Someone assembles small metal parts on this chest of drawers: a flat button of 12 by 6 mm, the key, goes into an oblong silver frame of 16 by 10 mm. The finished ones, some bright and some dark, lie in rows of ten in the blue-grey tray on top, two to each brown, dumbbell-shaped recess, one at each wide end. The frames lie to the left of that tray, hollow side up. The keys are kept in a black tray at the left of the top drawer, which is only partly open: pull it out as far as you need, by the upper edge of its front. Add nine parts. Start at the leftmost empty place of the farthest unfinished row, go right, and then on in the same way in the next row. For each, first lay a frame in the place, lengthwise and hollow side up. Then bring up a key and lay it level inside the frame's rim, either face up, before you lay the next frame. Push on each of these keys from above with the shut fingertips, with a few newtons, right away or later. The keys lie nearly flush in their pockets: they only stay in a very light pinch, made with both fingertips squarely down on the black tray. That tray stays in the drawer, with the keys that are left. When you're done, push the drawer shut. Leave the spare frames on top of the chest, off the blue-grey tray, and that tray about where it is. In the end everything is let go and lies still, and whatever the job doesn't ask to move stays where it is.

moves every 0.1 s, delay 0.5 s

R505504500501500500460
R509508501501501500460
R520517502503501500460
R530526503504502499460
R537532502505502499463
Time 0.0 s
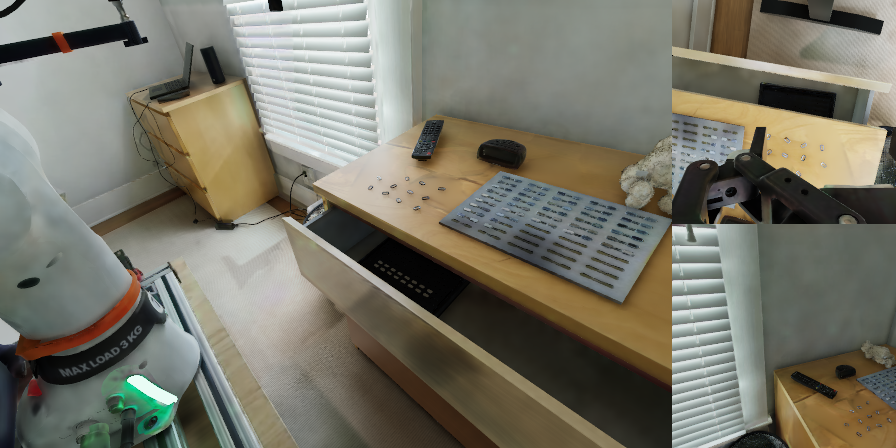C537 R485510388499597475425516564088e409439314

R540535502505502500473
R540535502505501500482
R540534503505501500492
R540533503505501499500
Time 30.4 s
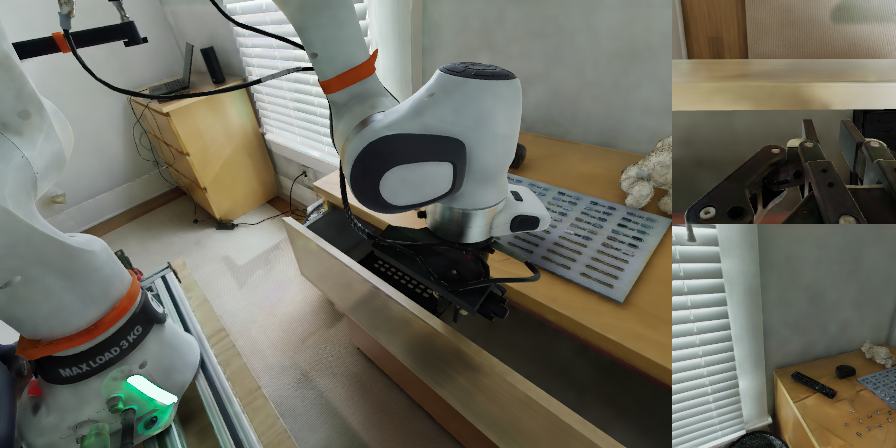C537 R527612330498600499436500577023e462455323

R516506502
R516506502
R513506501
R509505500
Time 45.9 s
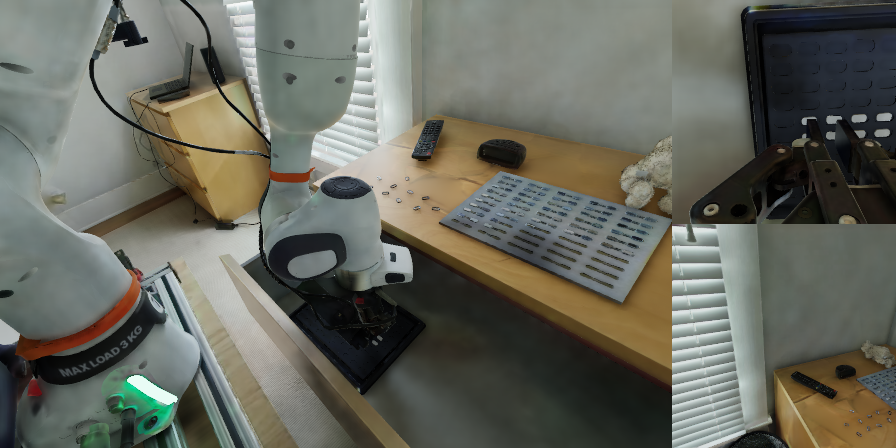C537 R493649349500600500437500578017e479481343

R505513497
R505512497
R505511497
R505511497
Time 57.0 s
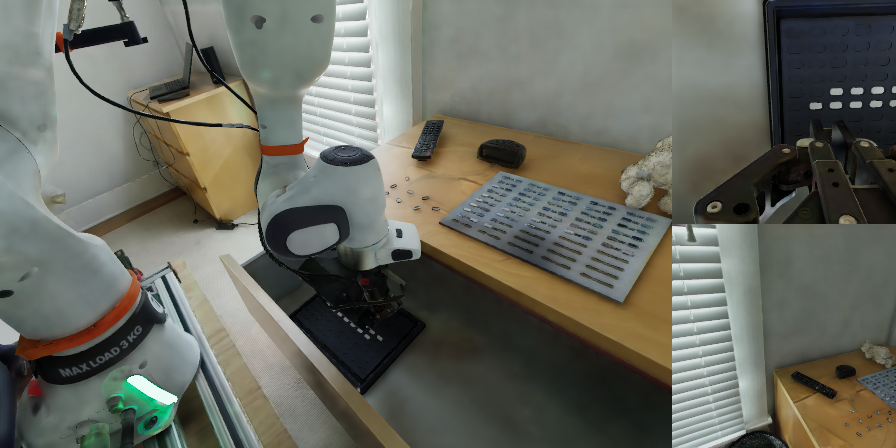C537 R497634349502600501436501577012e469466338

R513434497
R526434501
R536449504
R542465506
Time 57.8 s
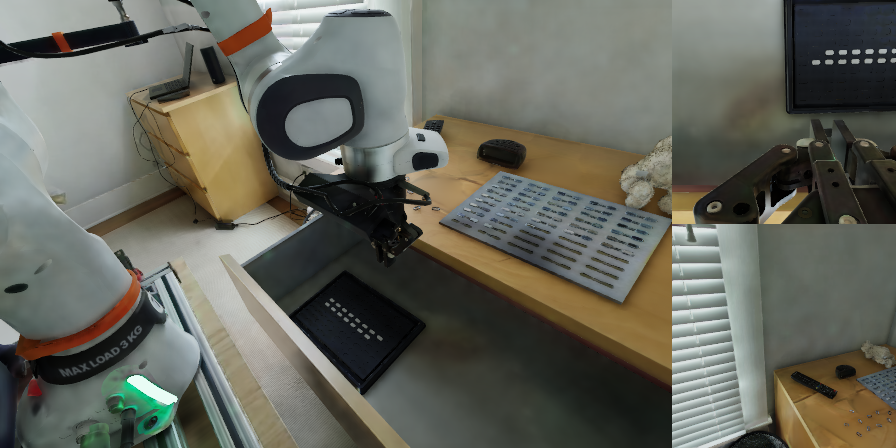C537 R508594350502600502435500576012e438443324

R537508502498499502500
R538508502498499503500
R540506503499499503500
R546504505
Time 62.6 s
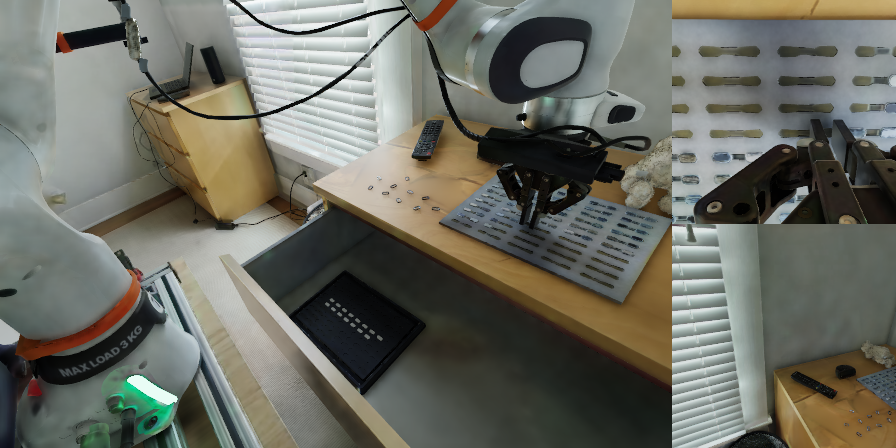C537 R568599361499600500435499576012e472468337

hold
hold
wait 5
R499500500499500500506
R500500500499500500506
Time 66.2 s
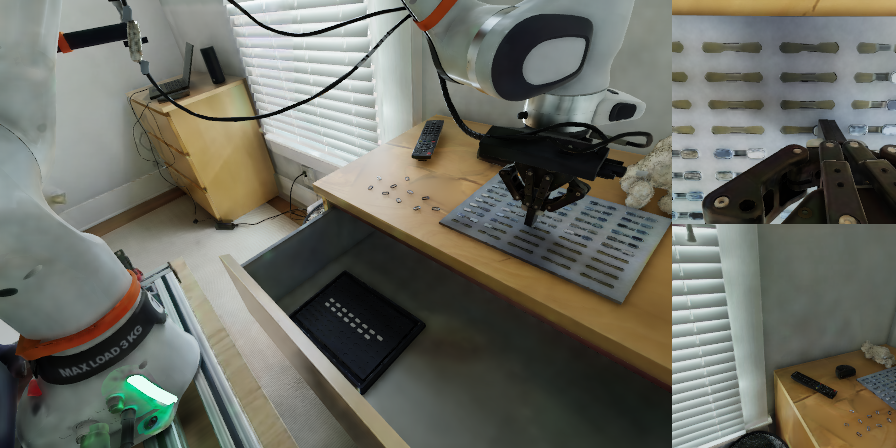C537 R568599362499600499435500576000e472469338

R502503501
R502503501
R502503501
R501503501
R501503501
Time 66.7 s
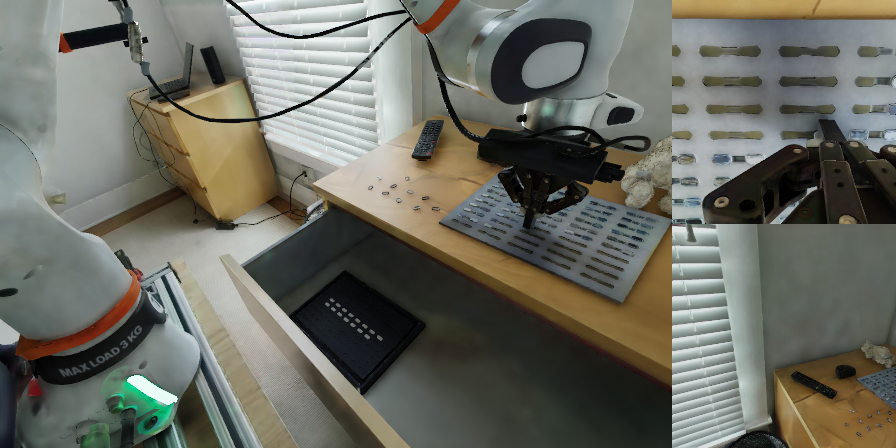C537 R568600361498600499435500576000e473469338

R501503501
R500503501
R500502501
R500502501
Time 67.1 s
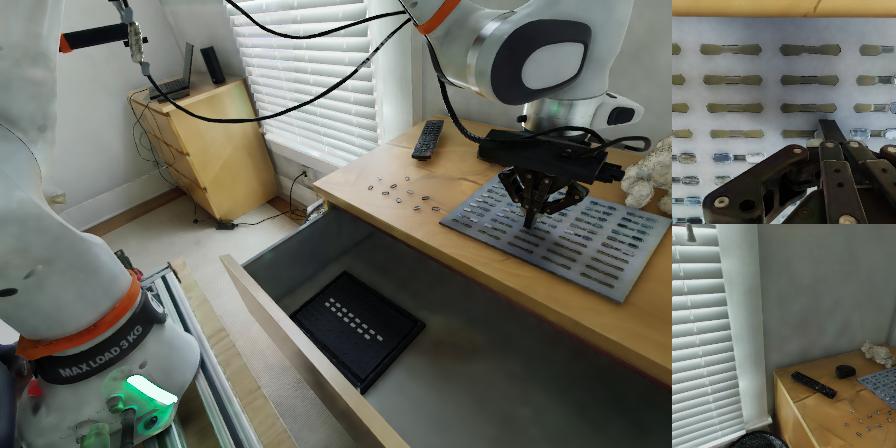C537 R568600361499600499435500576000e473469338

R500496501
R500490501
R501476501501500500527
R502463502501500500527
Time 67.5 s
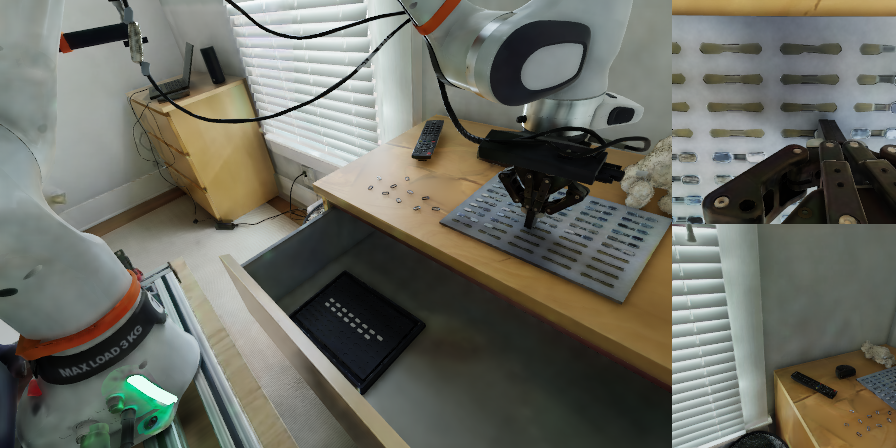C537 R568600362499600499435500576000e473469338

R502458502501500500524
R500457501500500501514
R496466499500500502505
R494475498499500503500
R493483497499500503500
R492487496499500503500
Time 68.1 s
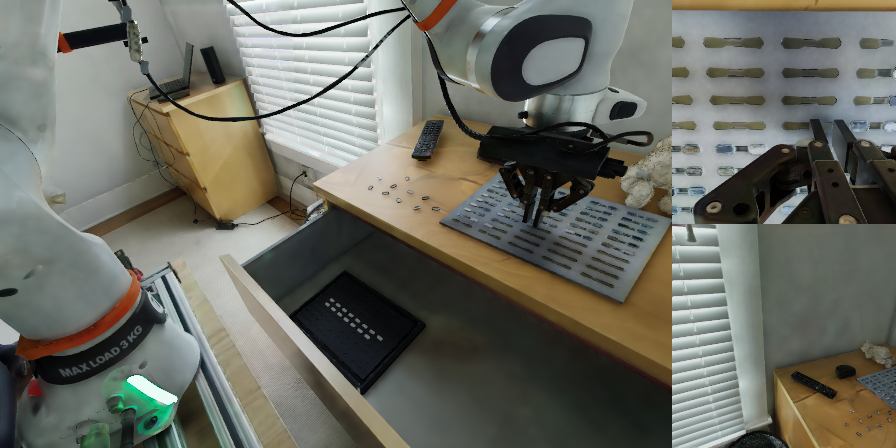C537 R570596363502600500435501576022e472468338

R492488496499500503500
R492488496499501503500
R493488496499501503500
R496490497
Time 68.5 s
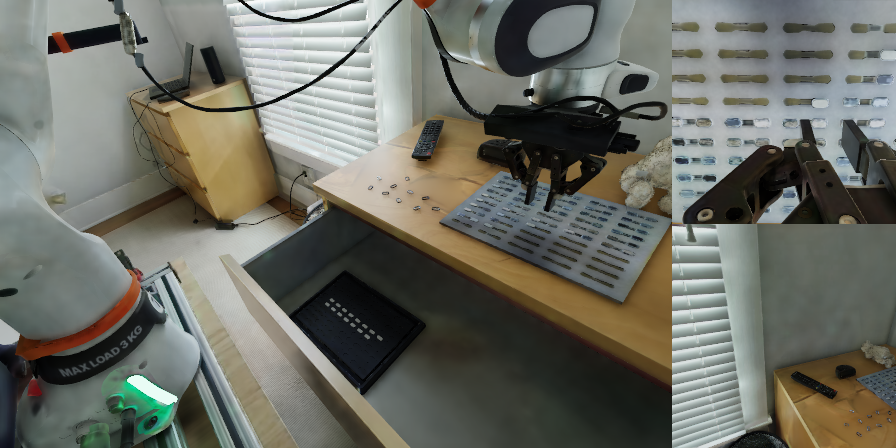C537 R571590363503600501435501576027e470465337

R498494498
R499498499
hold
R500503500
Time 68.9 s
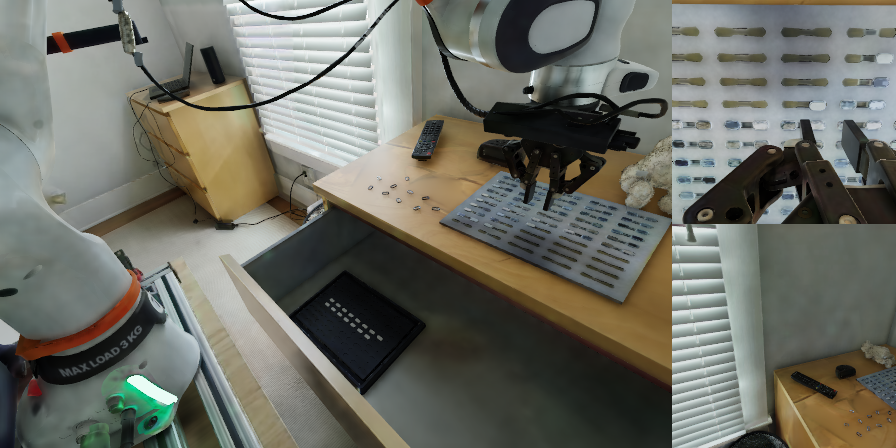C537 R570589363501600501435500576027e469465336

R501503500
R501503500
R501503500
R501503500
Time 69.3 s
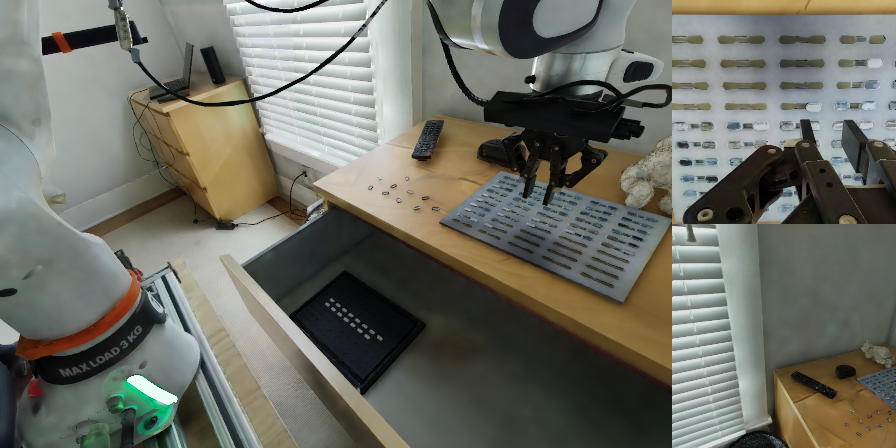C537 R569587362500600500435499576027e468463336

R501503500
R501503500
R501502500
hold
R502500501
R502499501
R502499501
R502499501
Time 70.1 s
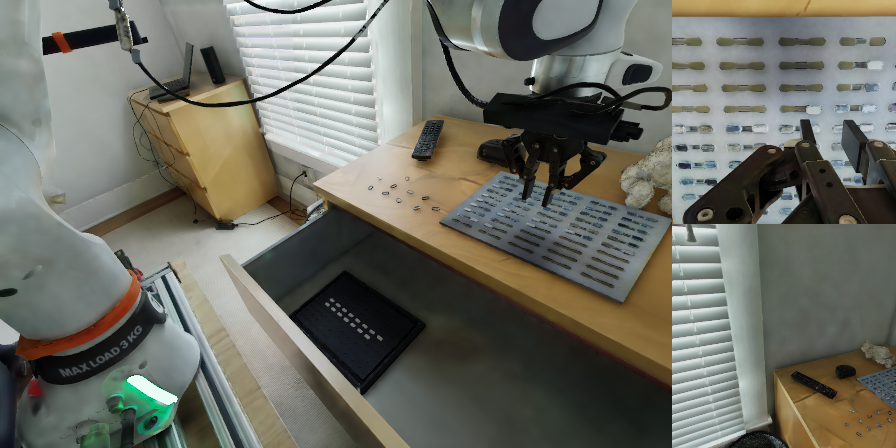C537 R569587362499600500435499576027e468464336

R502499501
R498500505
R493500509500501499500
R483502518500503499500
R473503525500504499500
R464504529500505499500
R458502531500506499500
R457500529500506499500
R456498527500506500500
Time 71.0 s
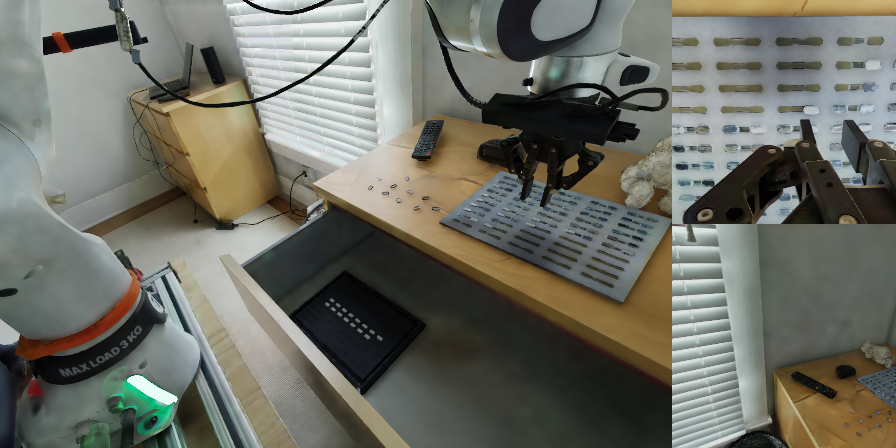C537 R568588364499600500436499577027e468464337

R456498526501506500500
R456498526501506499500
R466497518501505499500
R465498519501505499500
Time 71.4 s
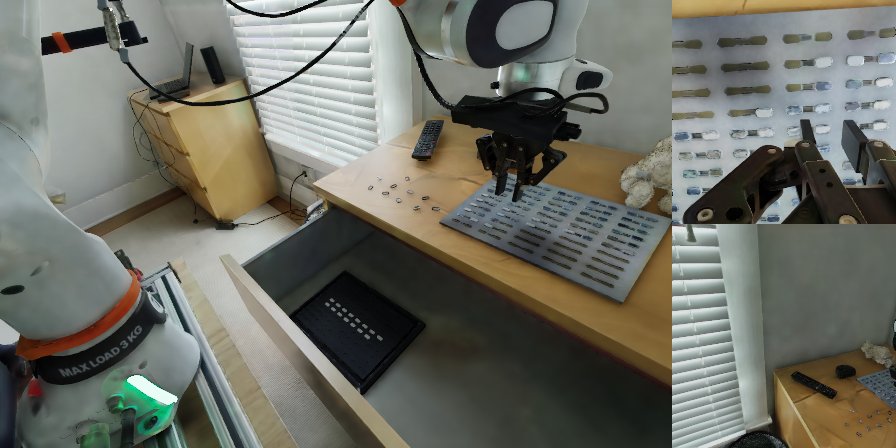C537 R559591375499600499441500580027e465462340

R463498520501505499500
R459499524501506499500
R467498519501504499500
R465498520501504500500
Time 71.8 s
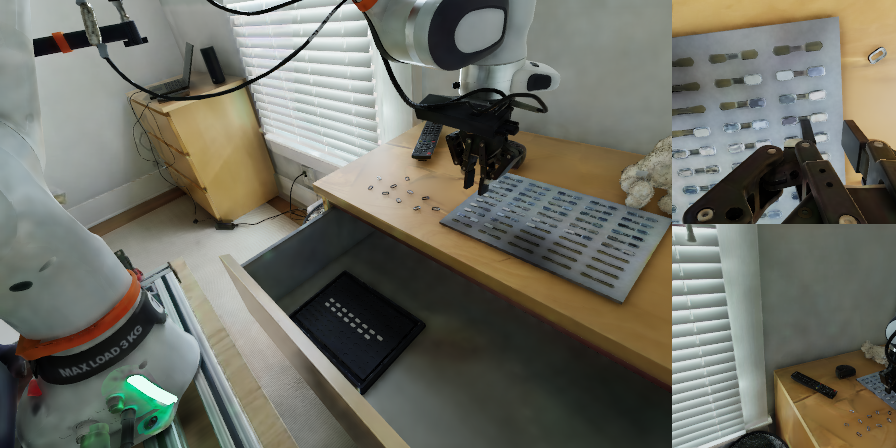C537 R549592384499600499445500584027e460460343

R466498520501505500500
R465498520501505499500
R470498517501504499500
R474501513500503499500
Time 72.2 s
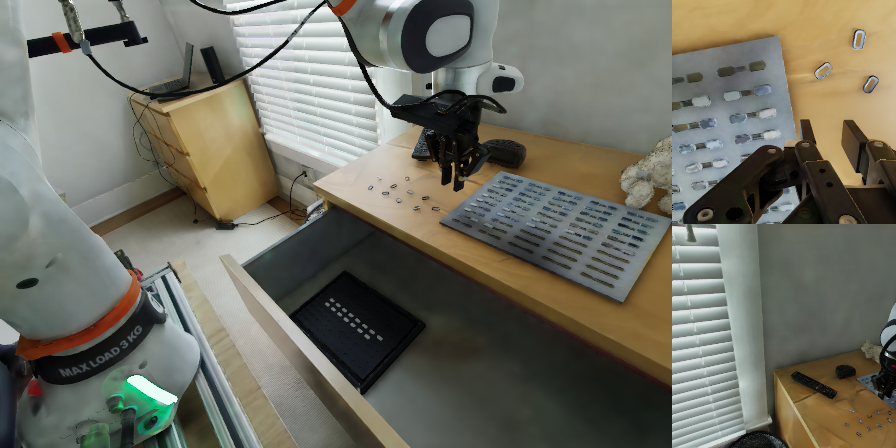C537 R540593391499600499450500587027e457458345

R478504509500503499500
R482506506501503499500
R484506505501503500500
R486506504
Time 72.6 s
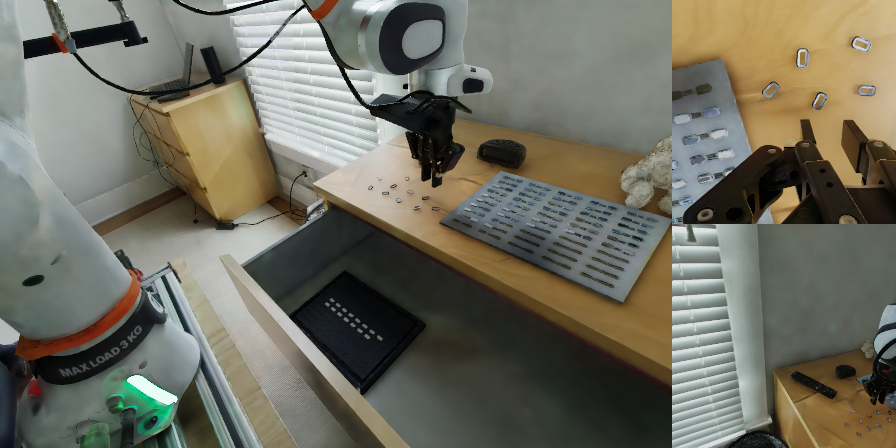C537 R532594398499600499454500589027e454457347

R489504503
R492506503501502500500
R493508502
R494510502
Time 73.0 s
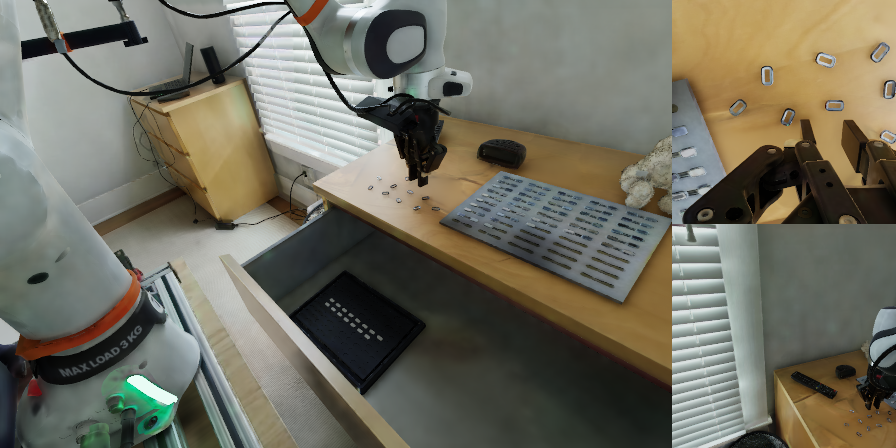C537 R528595401500600499456501590027e452457348

R494512502501502500500
R495510502
R495507502
R495504502
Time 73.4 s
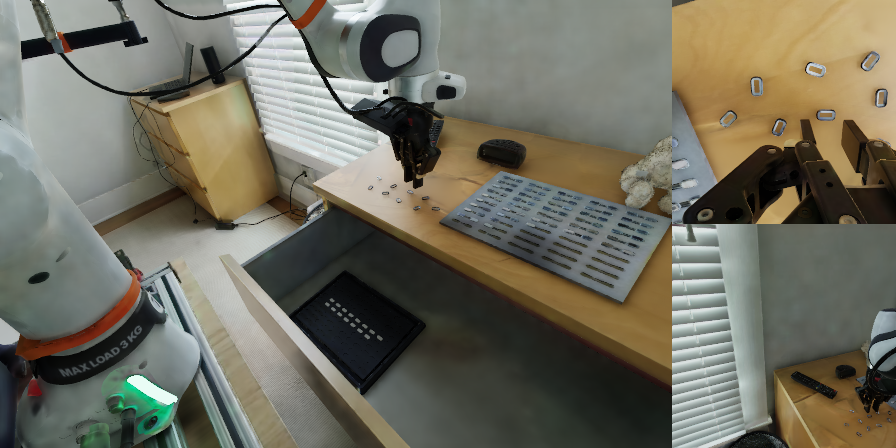C537 R526596402499600499458501591027e452457349

R495502502
R496501502
R496501502
R496501501
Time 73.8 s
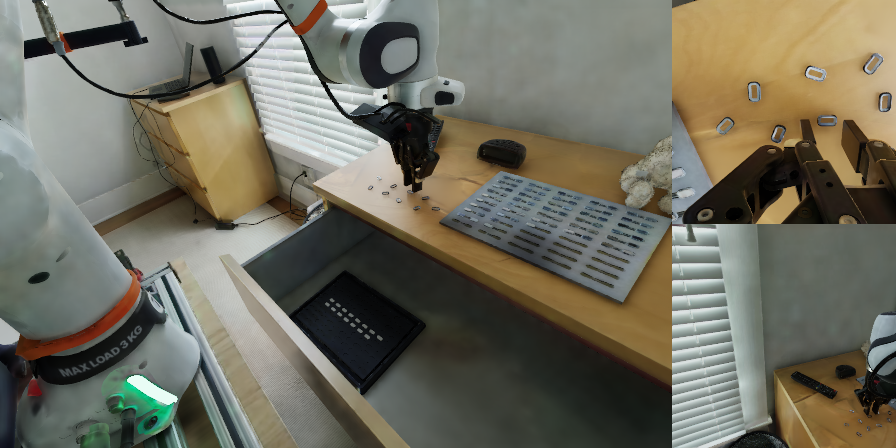C537 R526599402499600499459501591027e453458349

R497500500
hold
hold
hold
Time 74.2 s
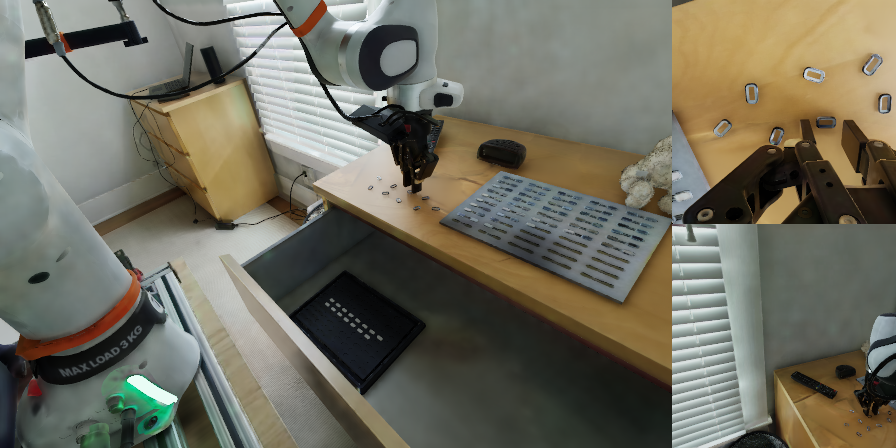C537 R525599402500600499459501591027e453458349

hold
hold
hold
hold
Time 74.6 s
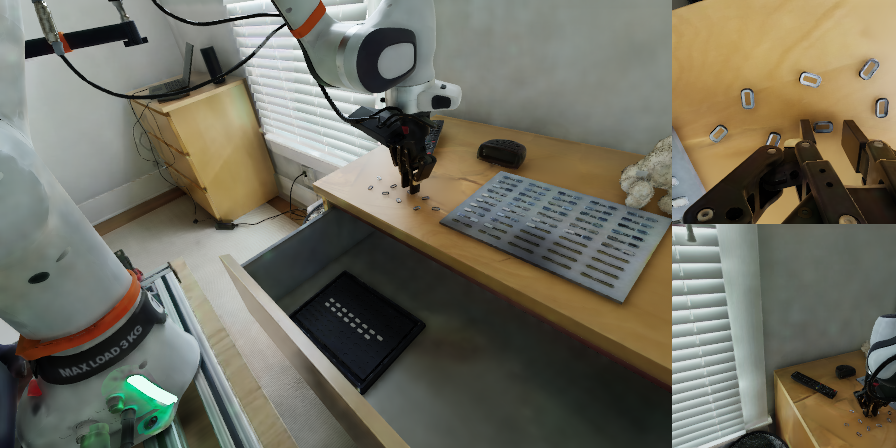C537 R525600402499600500460500592027e453458349

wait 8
R500502500
R499504499
R499506500
R500506500
R501506501
R502506502
R502507502
R502507502
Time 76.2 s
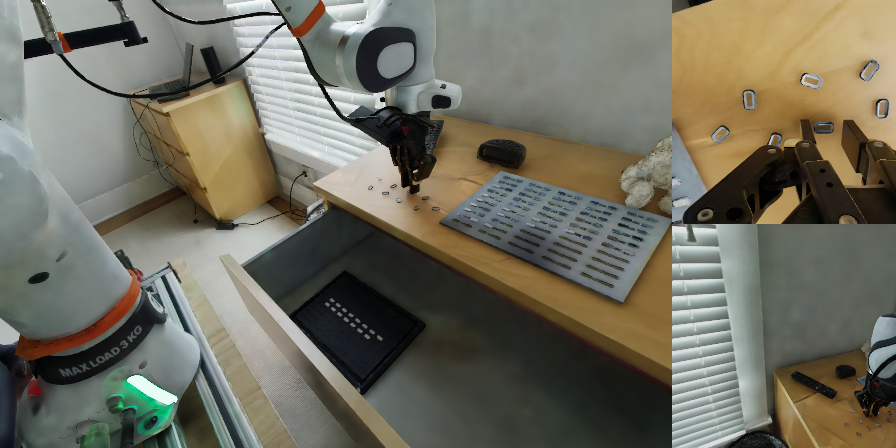C537 R524600402499600500460500591027e453458349

R502507502
R503506502
R503506503
R503506503
R503505502
R503503502
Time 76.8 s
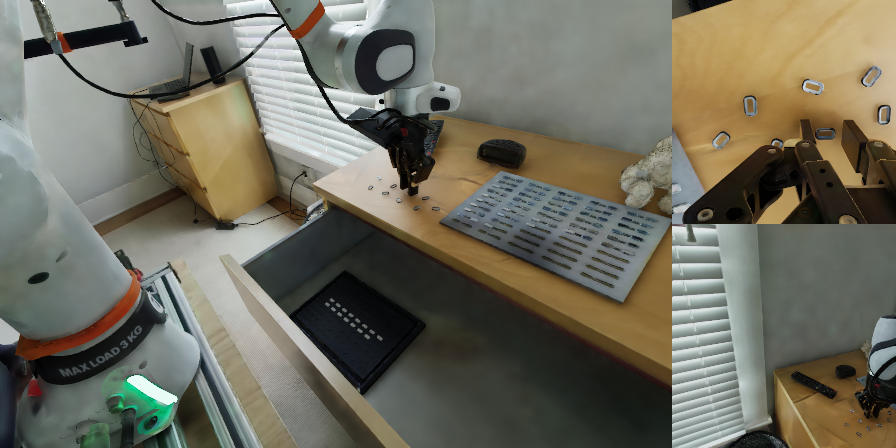C537 R524600401499600499460500591027e453458349

R503501502
R503500502
R503500502
R502500502
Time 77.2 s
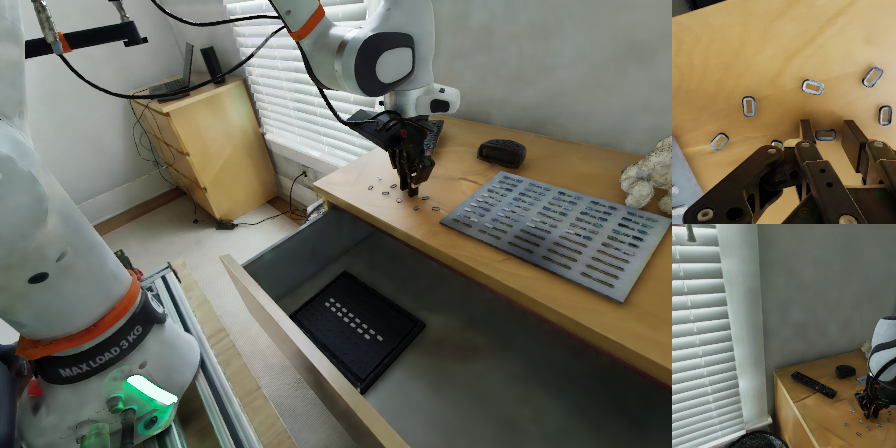C537 R524601402499600500460500591027e453458349

R502500502
hold
hold
hold
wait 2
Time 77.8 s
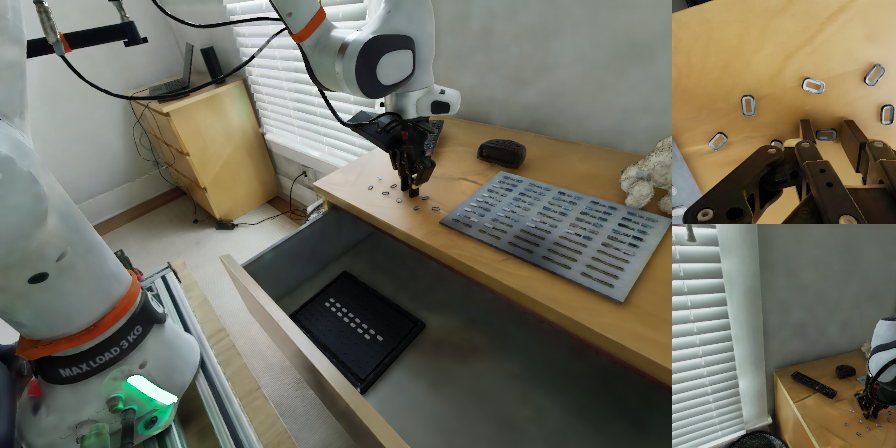C537 R524601402500600500460500591027e453459350

R499500499500500500480
R499501500500500500480
R499501500500500500483
R499501500500500500493
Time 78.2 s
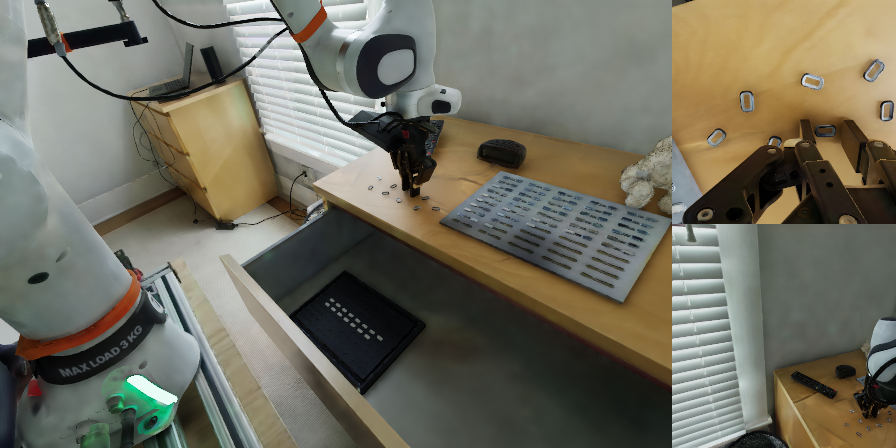C537 R525601402500600500459500591027e454459350

R499501500500500500493
R499501500500500500493
hold
hold
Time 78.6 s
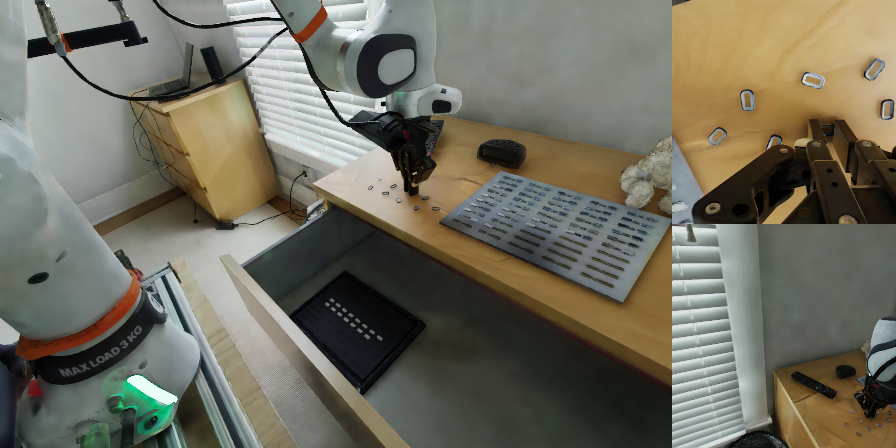C537 R525601402500600500460500591014e453459350

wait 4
R499495500
R499488500
R501474498
R503459496
R514459485499498500490
R523464473499496500490
R532473463499495500490
R536483458498494501490
R537489458498494501490
R537491461498494501490
R528493472498495501490
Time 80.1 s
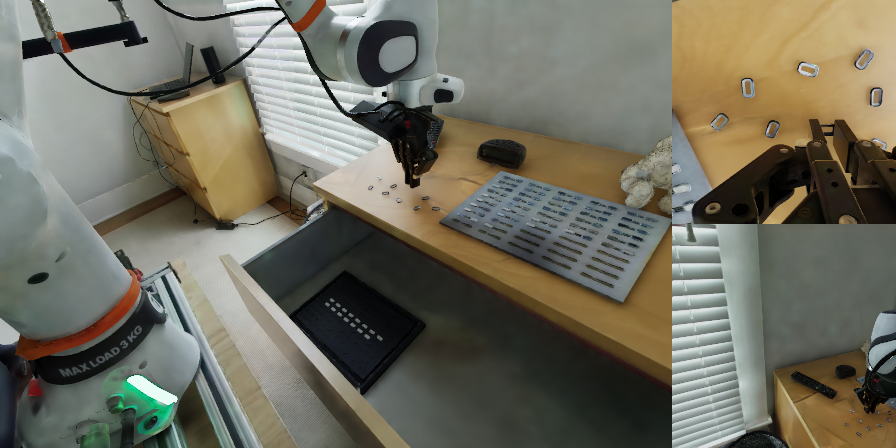C537 R528595402500600501458499591014e453457347

R529495474498495501490
R531496473499495501490
R536496469499494501490
R530496474499496501490
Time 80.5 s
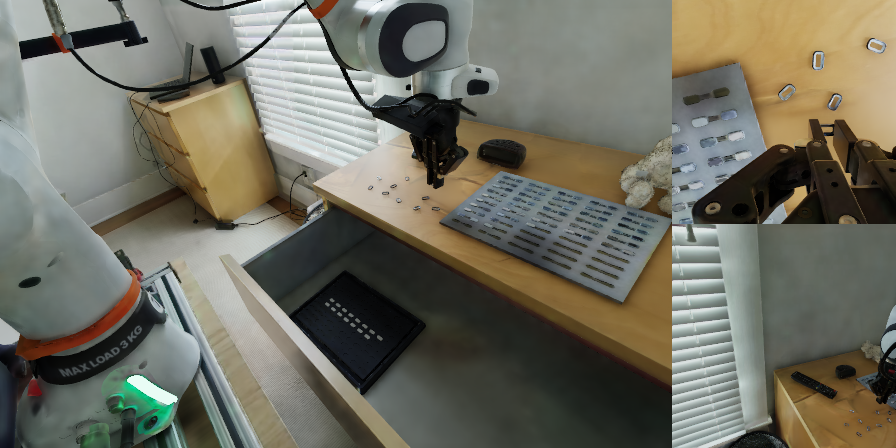C537 R538592390500600501453499588014e455457343

R531495473499496501490
R532495472499495501490
R536495470499494501490
R530495475499496501490
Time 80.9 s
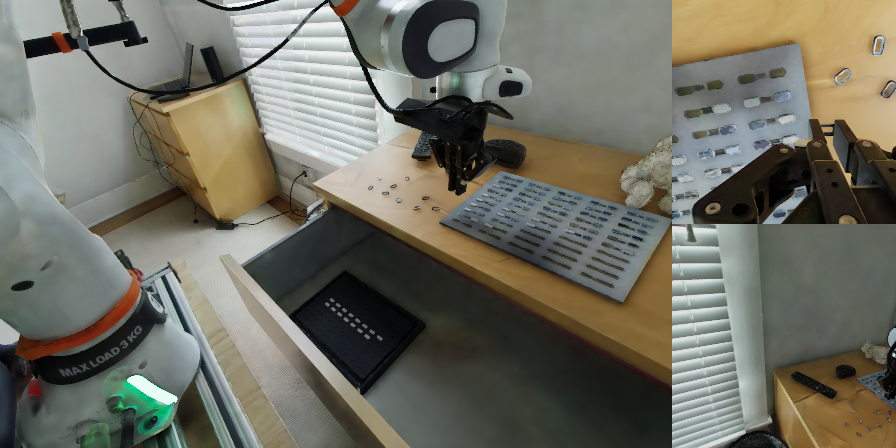C537 R546593382500600501449499586014e459458341

R532495473499496501490
R532495473499495501490
R533495472499495501490
R529495476499496501490
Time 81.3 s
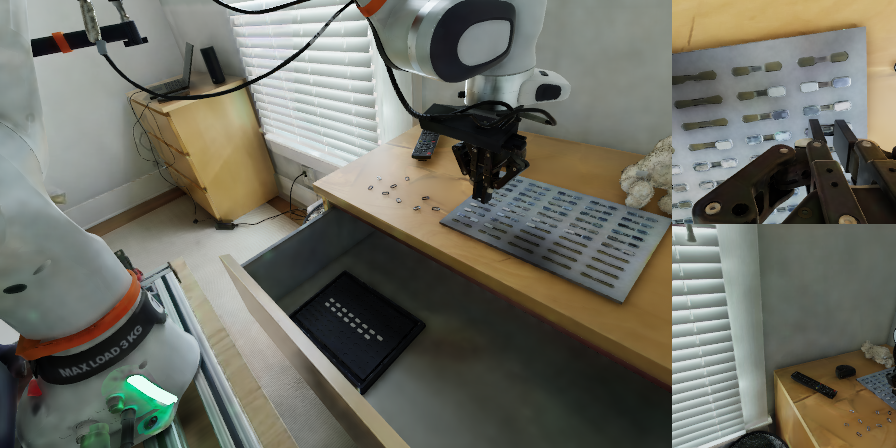C537 R555593374500600501444499583014e463461339

R526497479499496501490
R522499483499497501490
R519500486499497501490
R516500488499497501490
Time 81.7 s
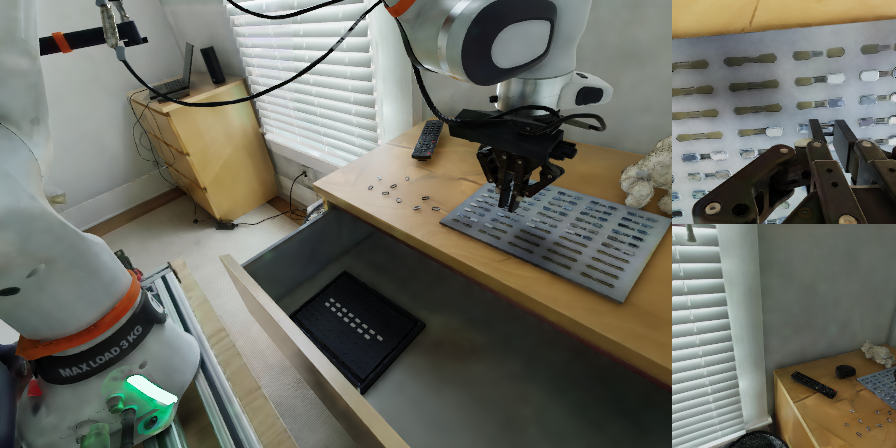C537 R563594366500600501441500580014e468463337

R514499489
R511497492
R508497494
R506498496500499501490
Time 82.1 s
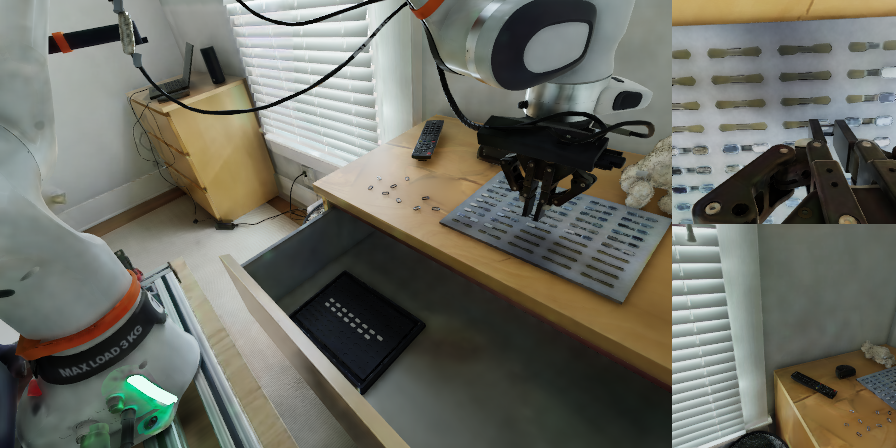C537 R569595361501600500438500579014e471466336

R505500497
R505501497500498501490
R505500497
R505497497
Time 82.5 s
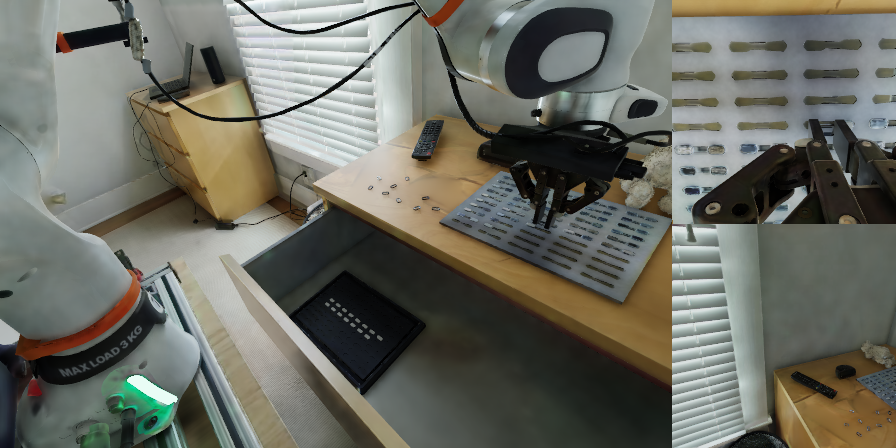C537 R572597358501600500437500577014e473469335

R505494497
R505493497
R505493497
R505493497
